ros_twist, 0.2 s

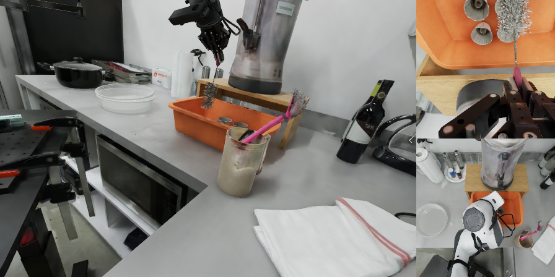R 644 95 285, 51 8 -86, -33 94 -10, 9. Camera 318 -512 299, 43 80 -42, 90 -41 14

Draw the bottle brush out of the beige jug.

twist: {linear: {x: -0.027, y: 0.127, z: 0.017}, angular: {x: -0.33, y: 0.17, z: 0.27}}
gripper: {position: 0.000}
